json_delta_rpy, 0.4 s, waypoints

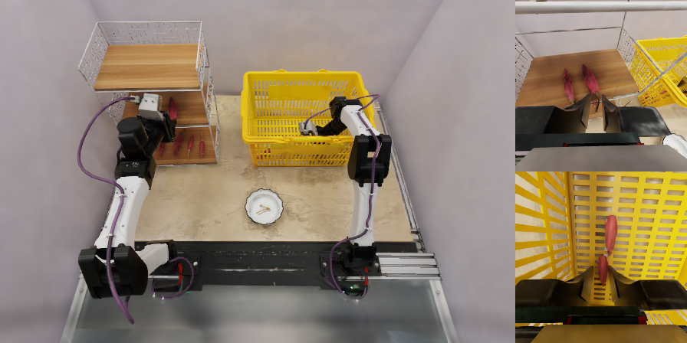R 451 -228 35, -6 53 -84, 100 9 -1, 34. L 390 292 286, 97 -17 -18, -17 -99 4, 22. Camera -162 17 957, 48 -1 -88, 0 -100 1

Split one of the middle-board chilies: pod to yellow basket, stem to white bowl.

{"right": {"position": {"x": 0.2, "y": 0.1, "z": -0.2}, "grip": 0.40}, "left": {"position": {"x": 0.1, "y": -3.7, "z": -14.6}, "rotation": {"roll": 0.5, "pitch": 1.5, "yaw": -1.5}}}
